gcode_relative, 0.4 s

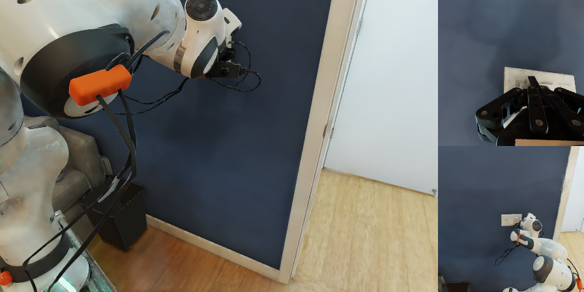R 674 105 372, 65 50 -57, -61 79 0, 0. Camera 21 -540 636, 59 58 -55, 70 -72 -1

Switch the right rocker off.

G91 G1 X0.7 Y-0.7 Z-0.4 A0.0 B0.0 C0.0 S0.4
